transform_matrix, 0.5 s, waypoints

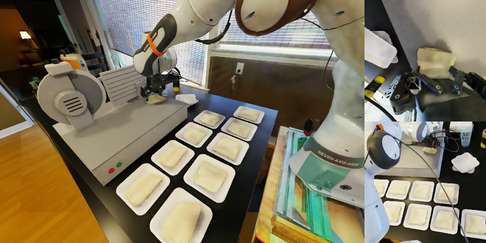R 770 29 119, 23 -5 -97, 19 98 0, 88. Camera 198 494 473, 50 -63 -59, -80 -60 -4
matrix: -0.953 0.191 0.234 0.770 0.185 0.982 -0.047 0.029 -0.239 -0.002 -0.971 0.119; gripper: 0.088

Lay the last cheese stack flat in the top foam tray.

matrix: -0.952 0.194 0.235 0.768 0.188 0.981 -0.049 0.030 -0.240 -0.002 -0.971 0.138; gripper: 0.082
